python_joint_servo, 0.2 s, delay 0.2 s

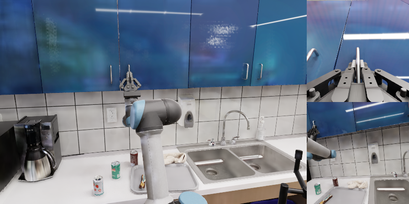R joints -173 -66 87 -261 -94 -6, 555 191 664, 50 0 87, 0 -100 0, 8. Camera -686 313 784, 95 -20 -22, -21 -98 0
arm.servo_j([-3.012, -1.157, 1.514, -4.551, -1.638, -0.109])
arm.gripper.move(0.008)

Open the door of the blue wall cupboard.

arm.servo_j([-3.022, -1.182, 1.556, -4.566, -1.615, -0.075])
arm.gripper.move(0.000)
